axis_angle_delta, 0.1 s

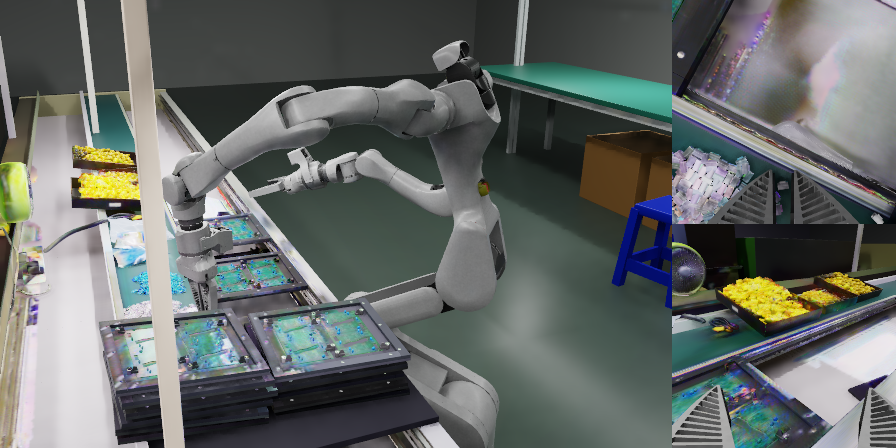R 512 -250 108, 94 -4 -33, -4 -100 2, 118. L 306 444 13, -4 -10 -99, -92 38 0, 14. Base. Camera -537 1757 806, 34 -87 -34, -93 -36 0

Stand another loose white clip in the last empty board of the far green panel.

right position: 0.0 0.0 0.0; rotation: -0.61 -0.33 0.72 0.1
left position: 0.0 -0.3 0.0; rotation: -0.36 -0.08 -0.93 0.3; gripper: 1.3
base: 0.0 0.0 0.0
